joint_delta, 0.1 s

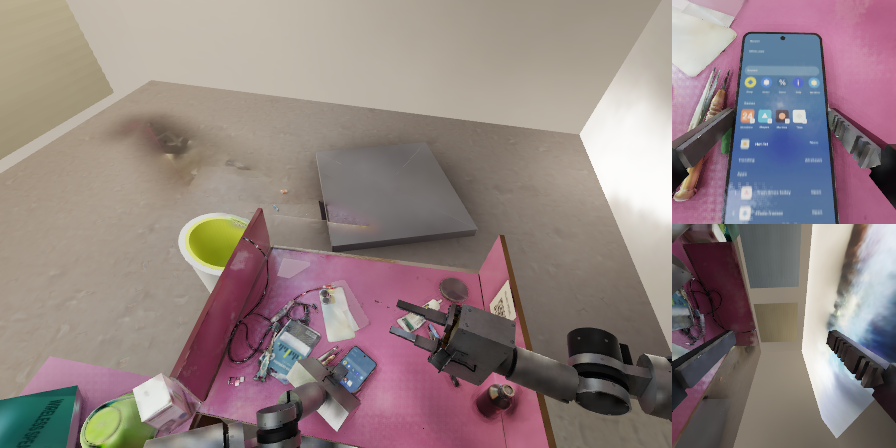R joints 125 -52 8 101 -133 -17 -92, 328 -102 350, 41 91 0, 3 -2 100, 78. L joints -85 -109 160 -58 36 47 -44, 334 -10 27, 43 -39 -81, -67 -74 0, 76. Torso joints 31. Base. Camera 80 1 847, 68 1 -73, 0 -100 -1

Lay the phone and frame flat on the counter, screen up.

L513487471505516490525460 B500500500
